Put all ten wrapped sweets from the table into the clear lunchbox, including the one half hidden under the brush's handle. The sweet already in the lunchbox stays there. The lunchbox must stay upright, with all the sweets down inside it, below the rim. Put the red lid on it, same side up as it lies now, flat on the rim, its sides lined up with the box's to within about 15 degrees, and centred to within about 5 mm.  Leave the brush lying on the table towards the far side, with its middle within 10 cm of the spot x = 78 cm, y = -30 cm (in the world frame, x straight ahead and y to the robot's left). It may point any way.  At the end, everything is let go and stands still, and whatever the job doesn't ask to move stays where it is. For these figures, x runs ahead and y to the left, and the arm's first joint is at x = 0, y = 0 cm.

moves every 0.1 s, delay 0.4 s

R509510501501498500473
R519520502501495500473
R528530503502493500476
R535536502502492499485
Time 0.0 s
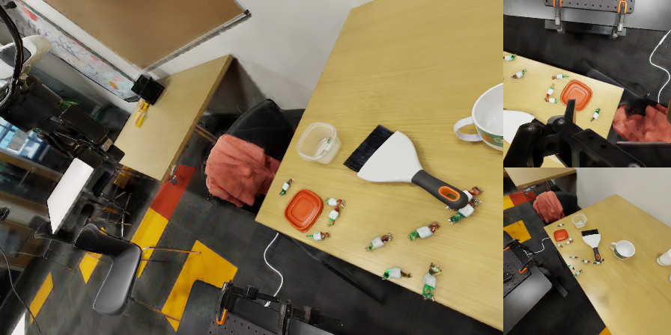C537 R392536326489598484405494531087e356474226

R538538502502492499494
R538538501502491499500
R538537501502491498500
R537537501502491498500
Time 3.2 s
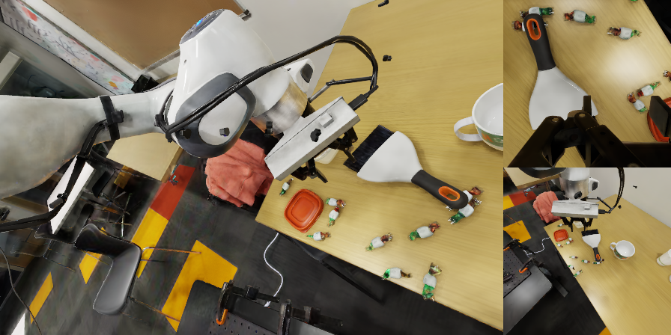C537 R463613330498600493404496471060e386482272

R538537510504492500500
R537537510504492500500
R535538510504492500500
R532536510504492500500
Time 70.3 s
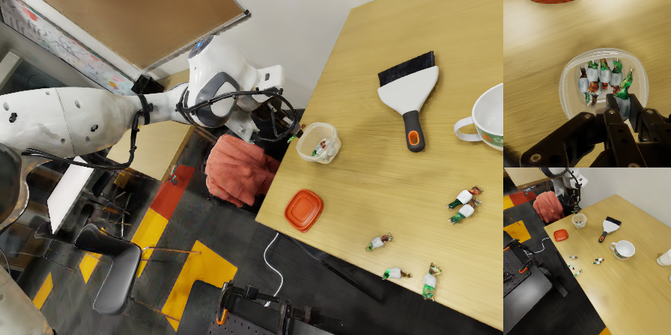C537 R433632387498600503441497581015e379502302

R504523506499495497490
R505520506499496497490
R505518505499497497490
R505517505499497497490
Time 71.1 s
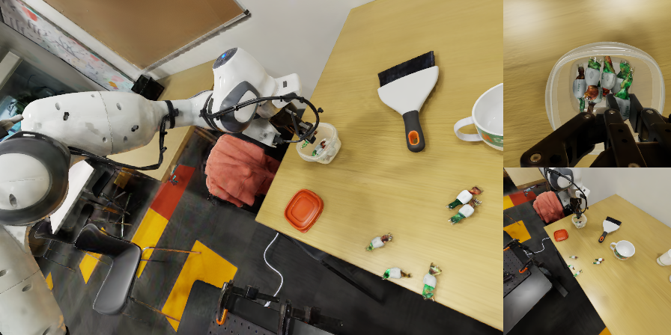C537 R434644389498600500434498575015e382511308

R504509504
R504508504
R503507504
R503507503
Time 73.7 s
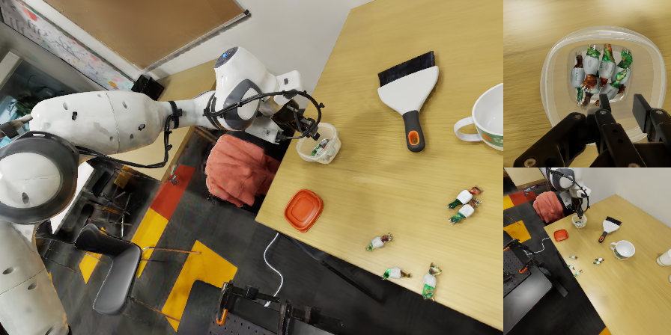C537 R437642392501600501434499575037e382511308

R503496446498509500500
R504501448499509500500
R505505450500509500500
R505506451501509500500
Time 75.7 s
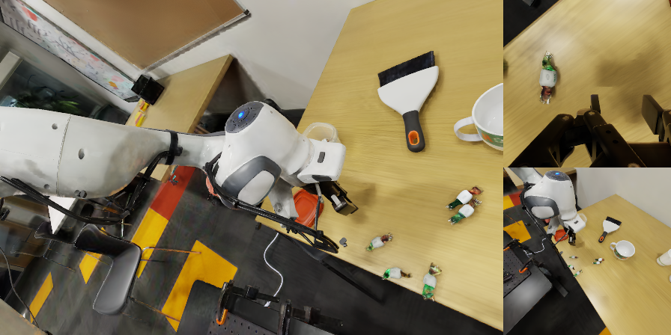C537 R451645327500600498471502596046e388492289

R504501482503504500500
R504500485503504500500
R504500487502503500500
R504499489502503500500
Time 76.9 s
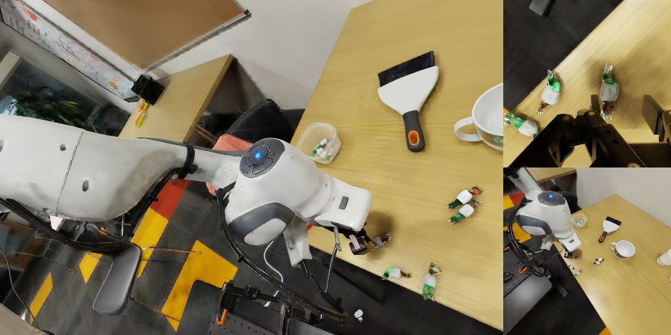C537 R454649311500600498483502598046e393492285

R504501500
R504501499
R504501499
R503501499
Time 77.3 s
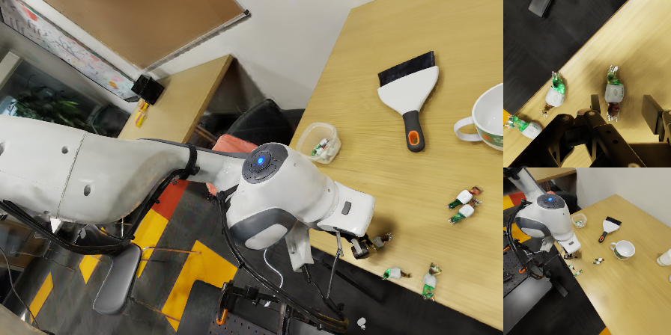C537 R454650310499600499483501599046e394492284

R502501500
hold
hold
hold
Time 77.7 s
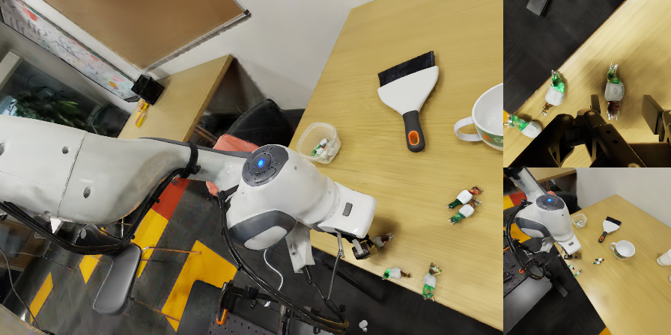C537 R454650309500600500484500599046e394492284

hold
hold
hold
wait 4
R501513501499498500500
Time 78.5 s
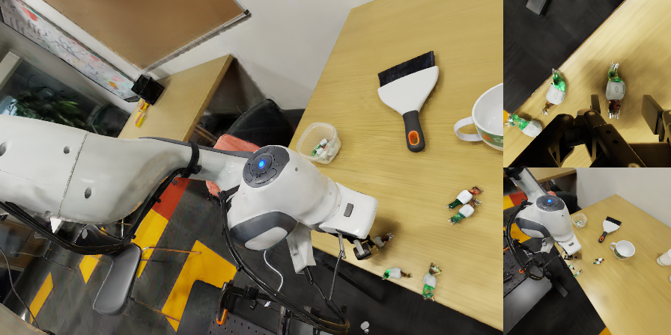C537 R455650309500600500484500599046e394493285

R502526502499495500500
R502531502500495500500
R503531500500497500500
R504524498
R505517499
R504510500500499500460
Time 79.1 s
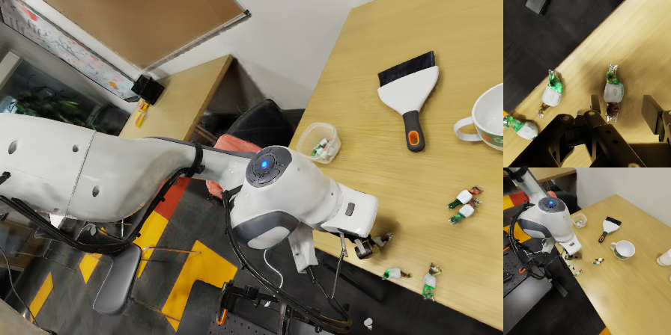C537 R454654310500600500481500598046e396495286

R504507501500499500460
R503504501500500500460
R500506500500500500466
R499504498500500500475
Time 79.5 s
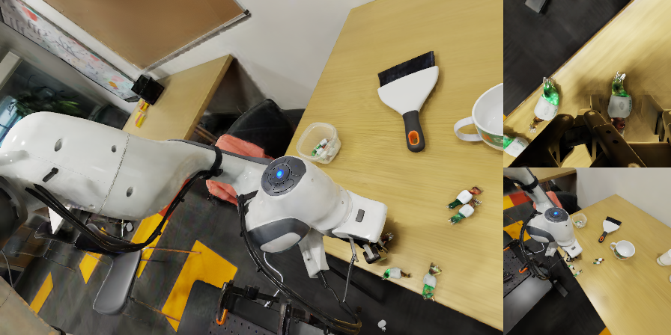C537 R455661310500600499480501598043e400500289

R498504498500500500480
R496486500500498500480
R495468502500497500480
R492460512500495500490
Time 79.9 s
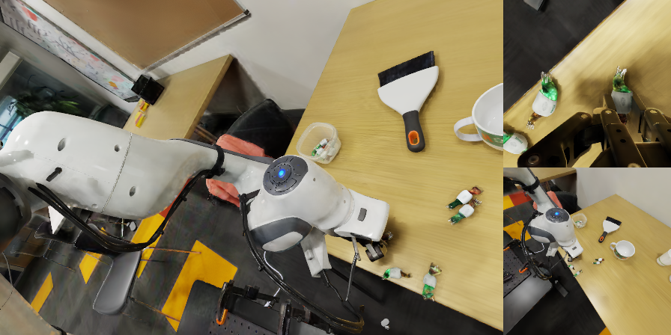C537 R456660310500600500480500598020e400500289

R488455521500493501490
R482458529499493502490
R480465532499493502490
R480472533498493502490
R483477535498493502490
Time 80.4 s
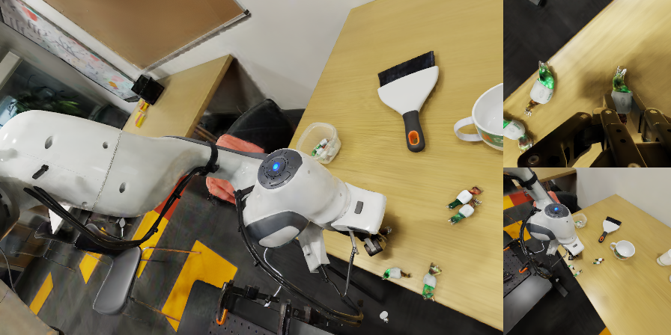C537 R457654314502600501476500597020e396497289

R486480535498493501490
R488481536498493501490
R488482536498493501490
R489482536497493501490
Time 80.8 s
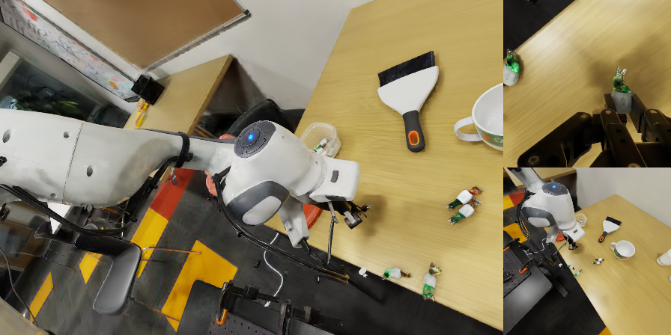C537 R452647325501600502469499595020e390493288

R490483536497493501490
R491484536497493500490
R492485536496494500490
R492487537496494500490
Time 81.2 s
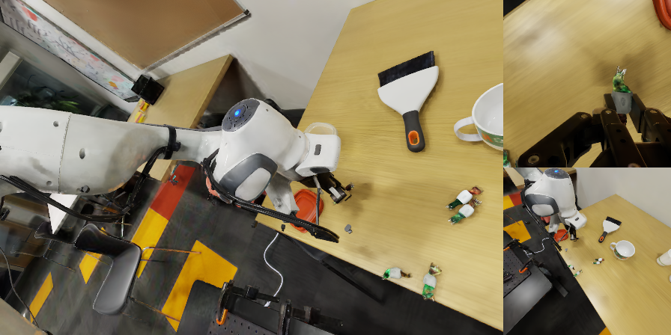C537 R448643340500600503460498592020e386493290

R493488537496493500490
R493489538496493499490
R493490538496493499490
R493491539496493499490
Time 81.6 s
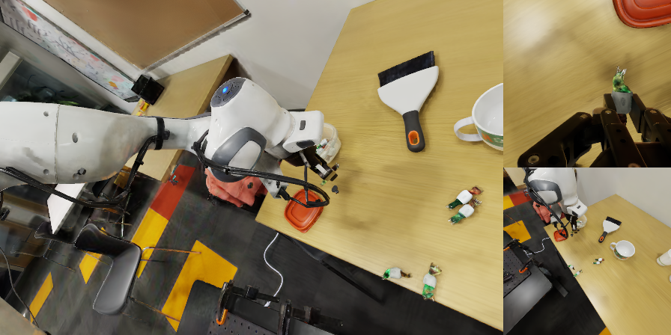C537 R444638353500600503453497588020e383493292

R493493539496493499490
R494494539496493499490
R494500539496493499490
R494506539496493498490
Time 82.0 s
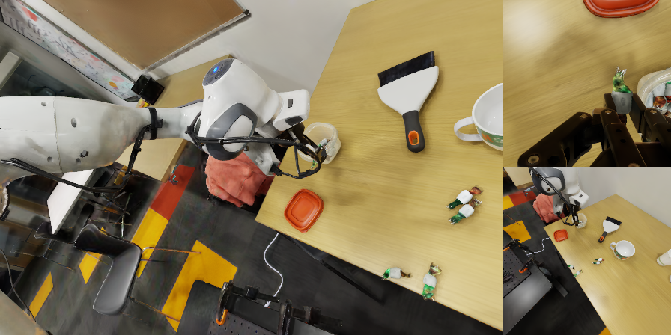C537 R441634366499600503446497584020e381495295

R496518533496493498490
R498526526495494498490
R501526517495495498490
R504526508495496498490
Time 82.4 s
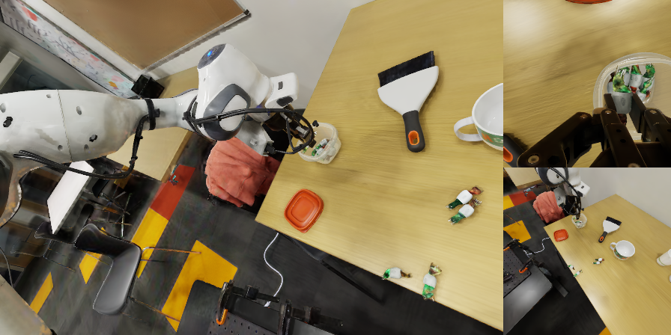C537 R438632379499600504440496580020e381499299

R505522503496497499490
R505519500497497499490
R505515499497497499490
R506512499498498499490
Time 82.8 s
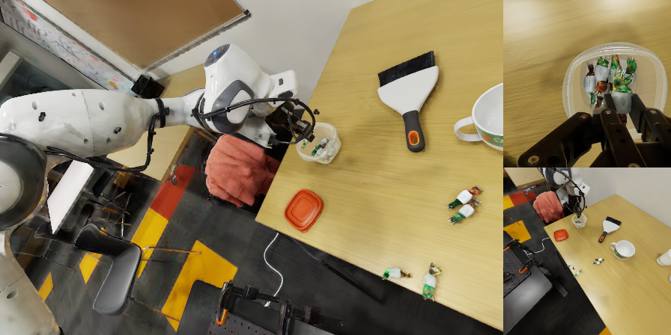C537 R436639386499600503436497577020e381505304

R506510499
R505510499
R505510499
R505510499
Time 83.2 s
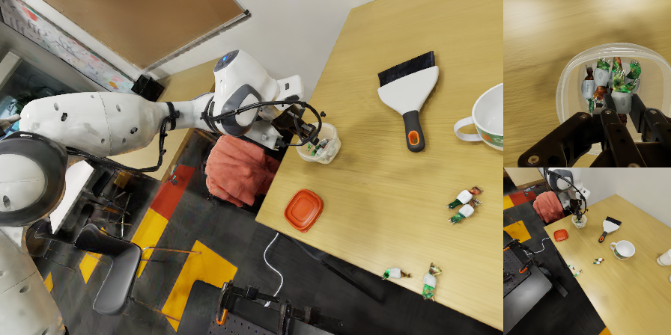C537 R436645387499600501435499576020e382510307

R505508499
R505505499
R505502499
R504500499
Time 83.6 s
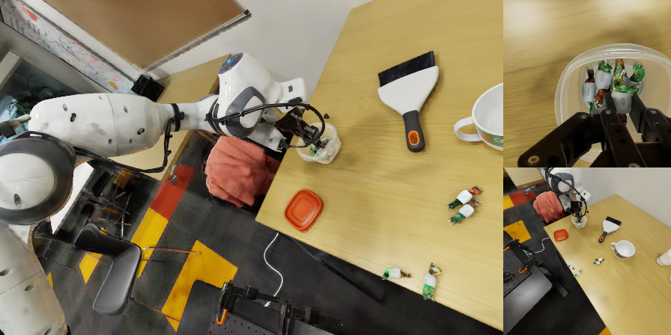C537 R436648387499600500435499576020e383512308

R504500499
R504500499
R503500498
R502500499
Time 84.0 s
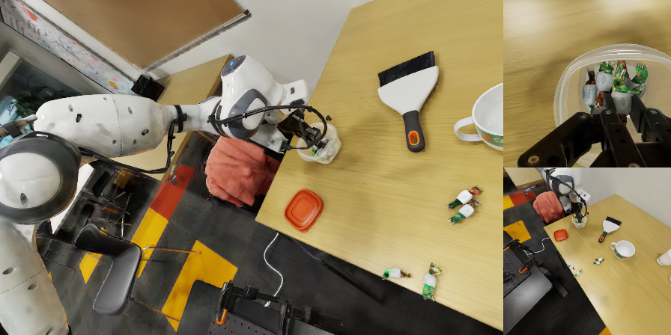C537 R437649387499600500435499576020e383513309

hold
hold
hold
hold
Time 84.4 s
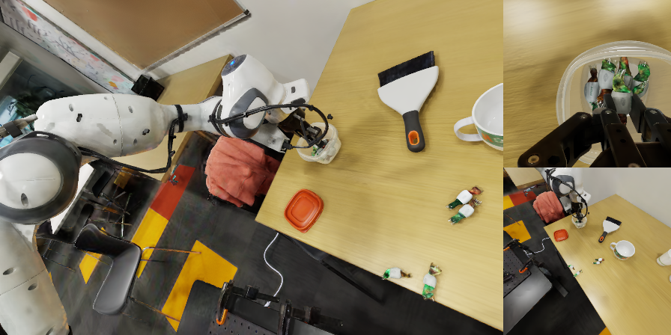C537 R438649386500600500434500575020e383513309

hold
R500499500500500500514
R500499500500500500511
R500485499500501500511
R500472497500501500505
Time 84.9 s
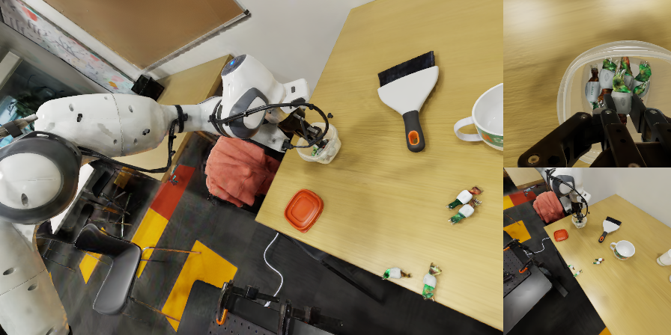C537 R438649386500600500433500575020e384513309

R502463487500505500515
R504457475499509500515
R504463458498512501515
R503471446497514502508
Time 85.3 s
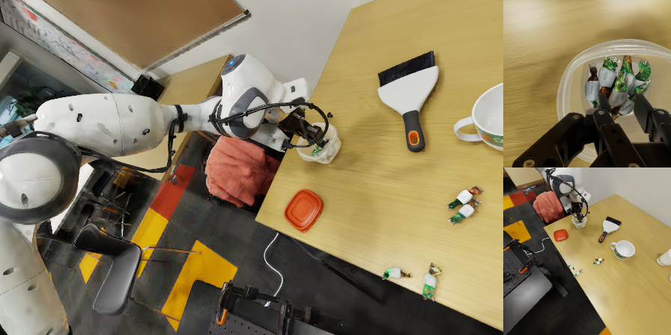C537 R438648387500600500434500575031e383512308

R500482440497514502500
R499489438498515502500
R499493440499515501500
R500495442500515501500
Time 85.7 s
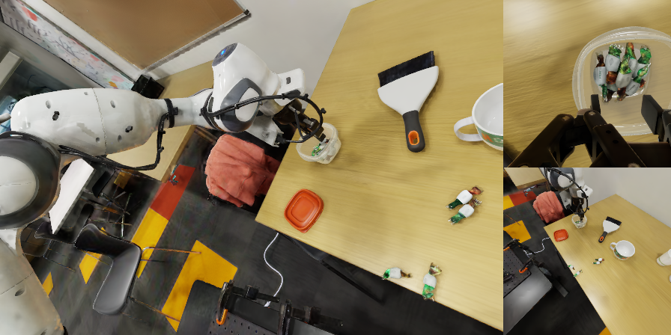C537 R442639383502600502441500581046e383506304

R500496443501515501500
R500496445502515502500
R500496446502516502500
R500496446502516502500
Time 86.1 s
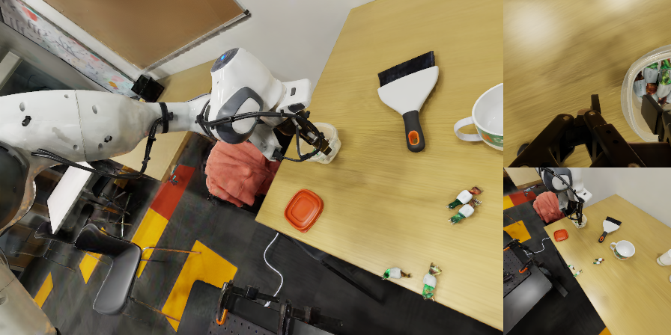C537 R446638367502600498453502588045e383500299

R501495446503516502500
R501495447503516502500
R501495447503516502500
R502495448503516502500
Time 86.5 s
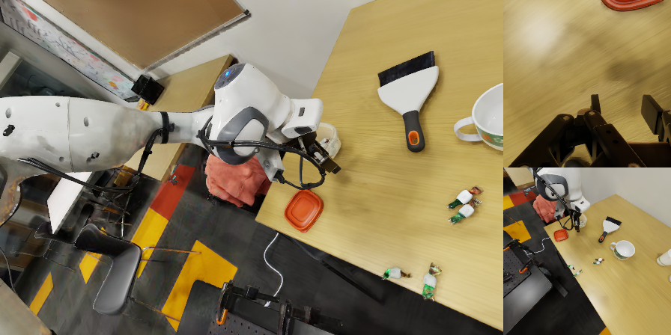C537 R448640352502600497466503594045e383496295

R502495449503516502500
R502496449503516501500
R502496449503517501500
R502496449503517501500
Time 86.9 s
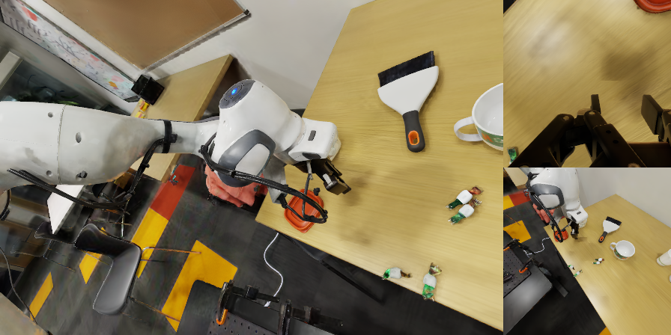C537 R452641338501600497479503598045e385493291

R502496450503516501500
R502495450503516501500
R502496451503516501500
R503496451503516501500
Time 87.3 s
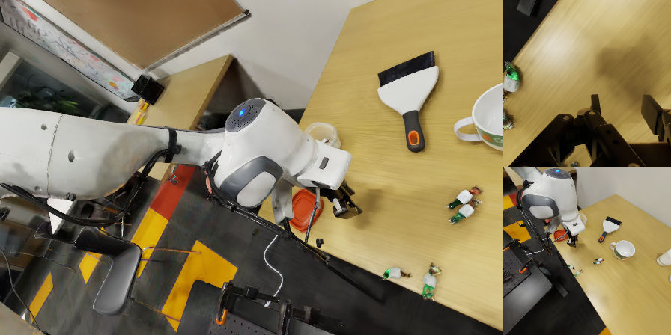C537 R455642324501600497494503600045e387491287

R503498453503516501500
R502500457503515501500
R500499466503511501500
R499501473503509501500
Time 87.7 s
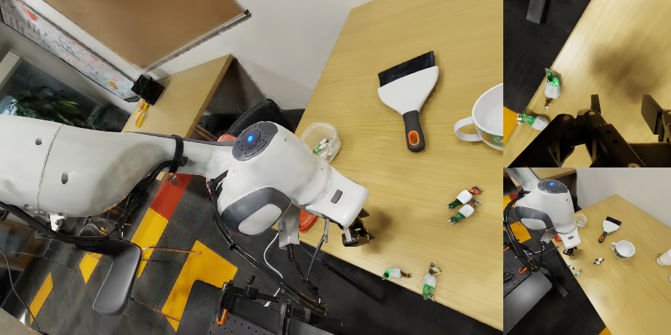C537 R458644309501600497508503600045e389490284

R498503479503507500500
R498504482503507500500
R498506485503506500500
R498506487502504500500
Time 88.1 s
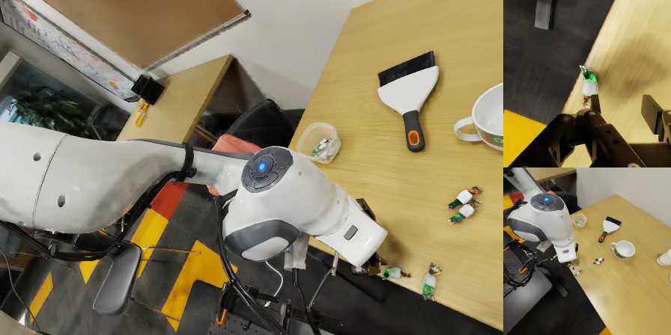C537 R460645298500600497521503598045e392490282

R498507490502503500500
R497508493502503500500
R497509495502503500500
R498509495501503500500
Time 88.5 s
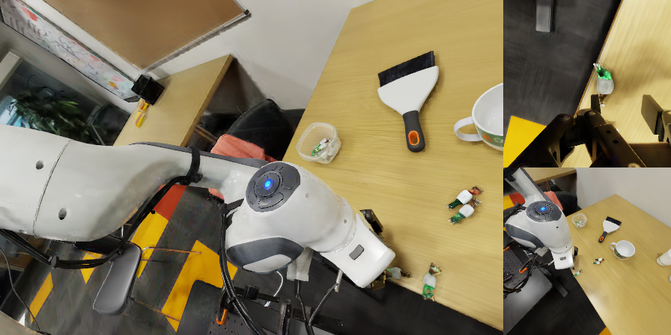C537 R460647294500600498526502596045e394490281

R499507496
R500504497
R501502498
hold
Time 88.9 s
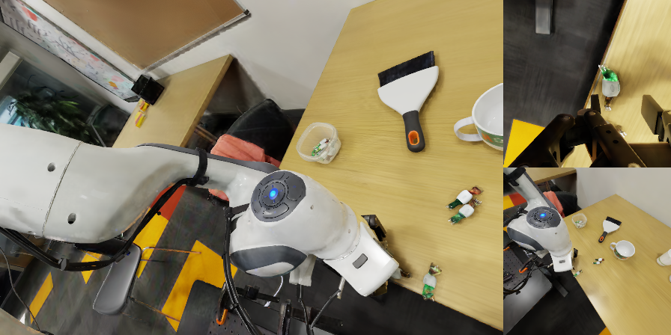C537 R460649293500600499529501596045e395491281

hold
hold
hold
hold
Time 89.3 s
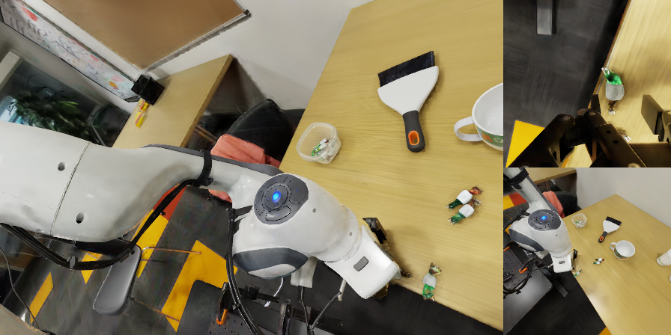C537 R459651292500600498530502595045e396492282

hold
hold
hold
R501511501501498500500
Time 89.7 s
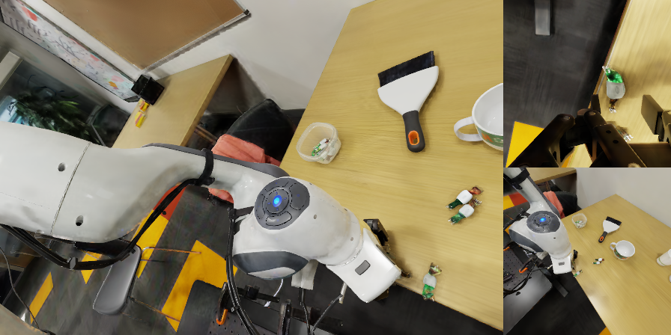C537 R460651292500600499531501595045e397492282

R502523501501496500500
R502528500500497500500
R503529498
R503524499
R503519500
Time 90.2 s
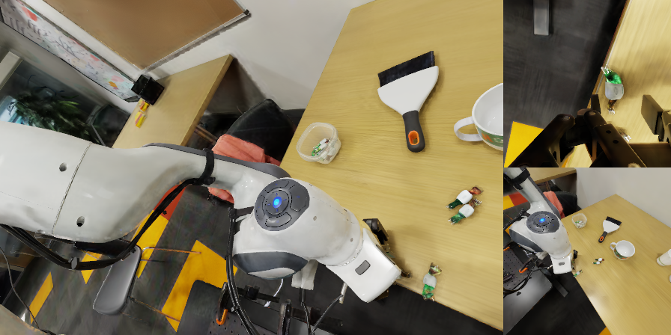C537 R460652293500600501529499596045e398493282

R503513501500500500460
R502509501500500500460
R502506500500500500460
R501505500500500500466
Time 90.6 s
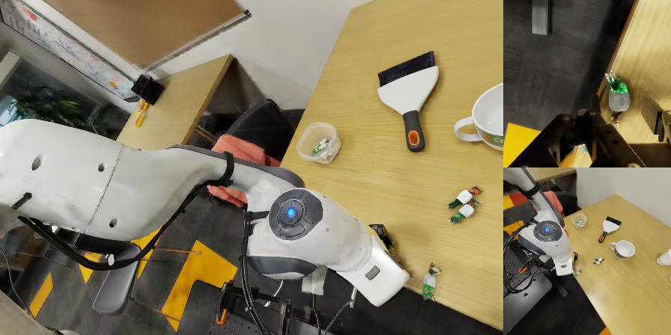C537 R460659292500600500528500596045e403498284

R499505500500499500475
R499506500500499501480
R496488502499498501480
R494471504499497501480
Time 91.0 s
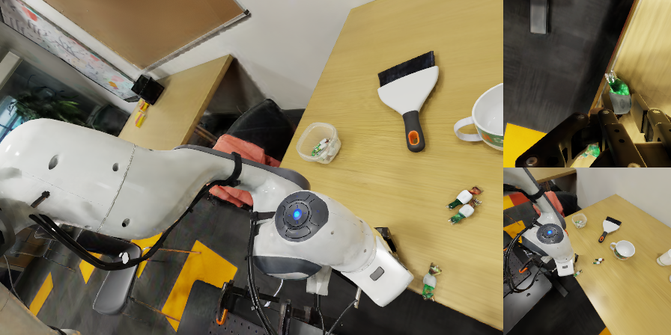C537 R460660292500600500528500596022e404499284

R491463515499493501490
R486458526500490502490
R480462535500489502490
R477468537499488502490
